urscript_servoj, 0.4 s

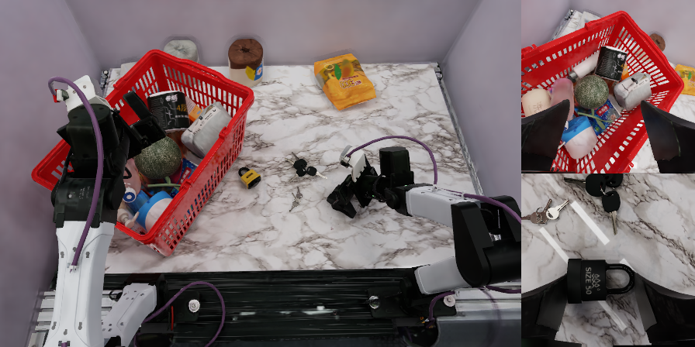R joints 9 83 29 6 -33 -31, 289 -177 20, 46 62 -64, 79 -61 -2, 89. L joints -2 52 69 -40 -10 -25, 286 311 331, 91 16 -38, 29 -91 31, 104. Camera -162 56 938, 49 -1 -87, -2 -100 0
servoj([0.1498, 1.4445, 0.4982, 0.1004, -0.5683, -0.5357]) # right
rq_move(38) # right
servoj([-0.0342, 0.9001, 1.2107, -0.6939, -0.1830, -0.4360]) # left
rq_move(0) # left

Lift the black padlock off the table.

servoj([0.1450, 1.4696, 0.4814, 0.1794, -0.6182, -0.5379]) # right
rq_move(138) # right
